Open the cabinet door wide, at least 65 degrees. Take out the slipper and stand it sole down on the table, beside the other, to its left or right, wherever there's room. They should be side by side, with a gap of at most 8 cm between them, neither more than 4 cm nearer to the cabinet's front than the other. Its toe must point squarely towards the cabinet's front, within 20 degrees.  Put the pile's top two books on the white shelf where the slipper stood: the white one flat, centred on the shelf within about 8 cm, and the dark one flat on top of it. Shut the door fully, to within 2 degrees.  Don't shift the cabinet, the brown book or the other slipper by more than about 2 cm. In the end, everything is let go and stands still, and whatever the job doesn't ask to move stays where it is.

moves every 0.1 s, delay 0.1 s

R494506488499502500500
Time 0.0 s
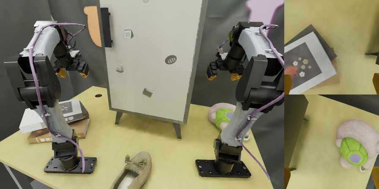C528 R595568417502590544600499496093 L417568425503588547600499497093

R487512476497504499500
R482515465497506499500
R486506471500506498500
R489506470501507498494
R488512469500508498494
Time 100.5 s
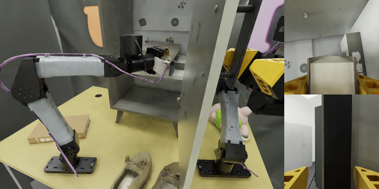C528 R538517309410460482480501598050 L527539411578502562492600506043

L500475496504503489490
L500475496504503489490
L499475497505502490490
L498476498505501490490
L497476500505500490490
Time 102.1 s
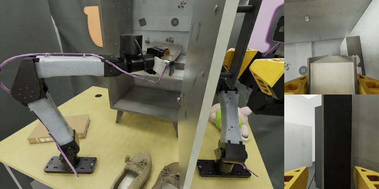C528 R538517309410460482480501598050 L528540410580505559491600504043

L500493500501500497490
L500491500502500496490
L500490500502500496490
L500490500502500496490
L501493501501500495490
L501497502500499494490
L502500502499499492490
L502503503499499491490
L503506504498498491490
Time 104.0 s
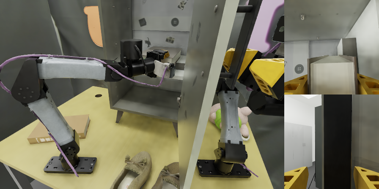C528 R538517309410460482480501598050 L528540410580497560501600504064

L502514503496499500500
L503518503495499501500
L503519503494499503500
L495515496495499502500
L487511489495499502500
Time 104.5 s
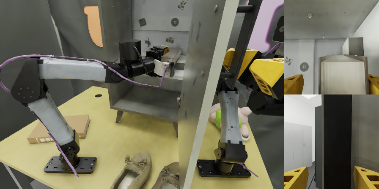C528 R538517309410460482480501598050 L528541411579495560503600504064

L481510484496500502500
L478510482496500504500
L481510480496502504500
L490510482496504505500
L494510481497506505500
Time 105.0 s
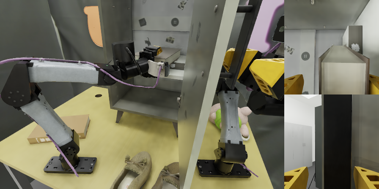C528 R538517309410460482480501598050 L520540410575494566505600504065

L497510480497507504500
L496509478497507504500
L496509477497507504500
L497509477497507505500
L498509478497508505500
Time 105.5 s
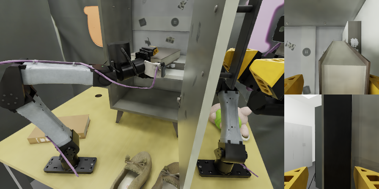C528 R538517309410460482480501598050 L516540408574494567505600504065

L499509479497508505500
L501509481497508504500
L503509482497508504500
L505509482497509504500
L505509483497509504500
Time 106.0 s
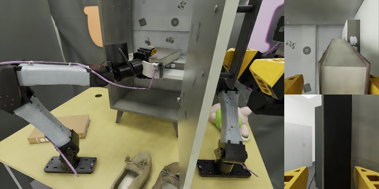C528 R538517309410460482480501598050 L515540407574494567504600504065

L505509483497509504500
L505509483497509504500
L505509484497508504500
L506509487498507504500
L507509491498506503500
L506509495498504503500
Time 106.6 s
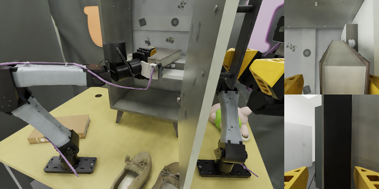C528 R538517309410460482480501598050 L515540404577496564504600502065

L505508497499503503500
L504508499499502503500
L503508501499500503500
L501508503499499503500
L501508504499498503500
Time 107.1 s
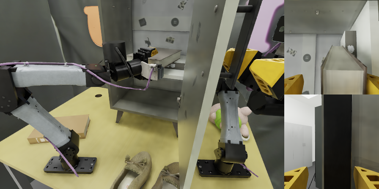C528 R538517309410460482480501598050 L516540402580496560504600502065

L500507505499498503500
L500507504499498503500
L500507504499498503500
L500506504500498503500
L500505504
L500504504
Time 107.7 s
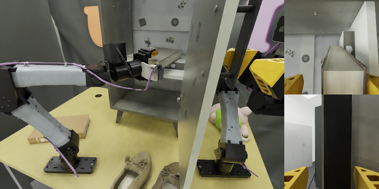C528 R538517309410460482480501598050 L516541402580497560503600501065

L500503504
L500503504
L500502503
L500502503
L500501502
hold
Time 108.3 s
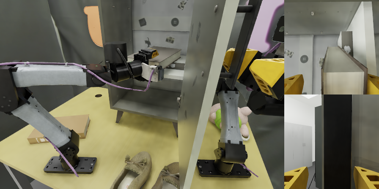C528 R538517309410460482480501598050 L517542402580499560501600501065

hold
hold
hold
L499499501
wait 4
L499499501500499499460
L499499501500499499460
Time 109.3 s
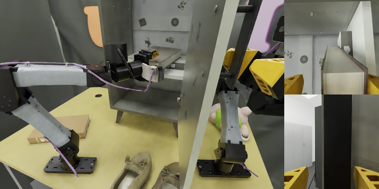C528 R538517309410460482480501598050 L517543402580499561501600501046

L499499500500500499460
L499498500500500499460
L499498500500500499460
L500498500500500499460
L503498503500498499490
L507498506500496499490
L510499509500494499490
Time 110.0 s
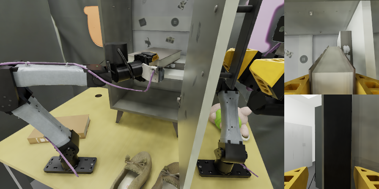C528 R538517309410460482480501598050 L517543402579499561501600501043

L511498512500493499490
L512497513499493499490
L512496513499493499490
L512496513499493499490
L512497513499493499490
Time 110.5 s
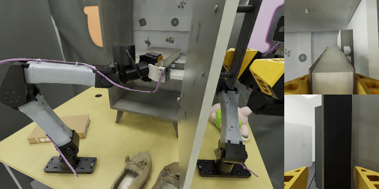C528 R538517309410460482480501598050 L522544405574498567500600502043

L512497513499493499490
L512497512499494499490
L509496509499495499490
L508496508499496499490
L508497508499496499490
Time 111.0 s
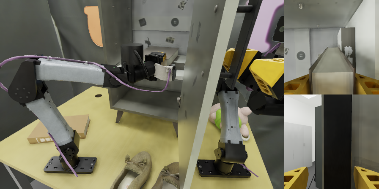C528 R538517309410460482480501598050 L525544409569498573500600503043

L509497509499496499490
L508497508499497499490
L507499506
L506501505
L505501504
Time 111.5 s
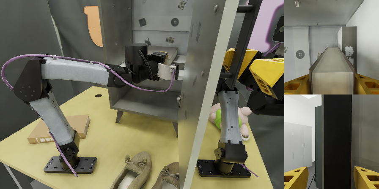C528 R538517309410460482480501598050 L526544410566498575500600503043

L505501504
L505500504
L505500504
L505500503
L504500503
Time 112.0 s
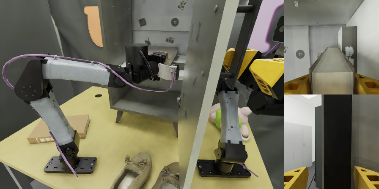C528 R538517309410460482480501598050 L527544411565498576500600503043

L503500502498501499528
L502500501498501499528
L502500501499501499525
L502501497
L502501496
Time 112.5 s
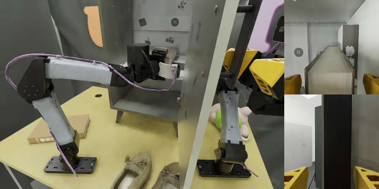C528 R538517309410460482480501598050 L527544412564498577502600501070

L502501496
L501501496
L501501497
L500501497
L500501498
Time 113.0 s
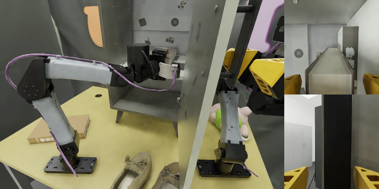C528 R538517309410460482480501598050 L528544412565498576502600501070

hold
R498500501 L494499492
R496500502500501500500 L488498486
R495499503 L479498476
R494500501501501500500 L470498469
R494500500501501500500 L459499472500496502500
R495498501 L453502479500494504500
R497497500 L463508491500493505500
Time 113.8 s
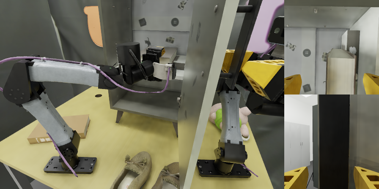C528 R535518310409461485483500599050 L519539400568493573507600502070

R499497500 L462510500501491506500
R500496500 L460512506501490507500
R500495501 L453512507502490508500
R500495502 L460508506502491506500
R501495502 L459506507502491506500
